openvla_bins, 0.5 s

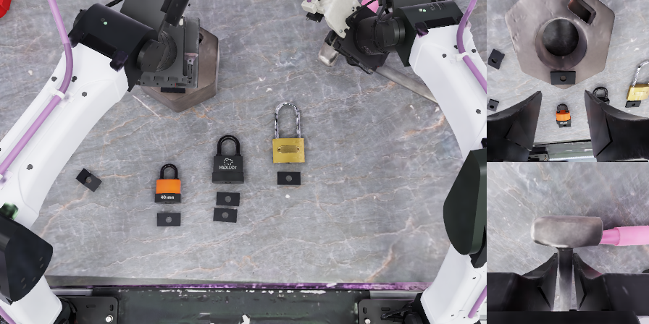R 194 -194 834, -34 -14 93, 47 -88 4, 22. L -120 -139 752, 3 -18 98, 100 6 -2, 59. Camera 851, 0 -15 -99

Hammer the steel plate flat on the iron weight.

130 130 138 128 128 128 0 128 129 137 130 128 128 173
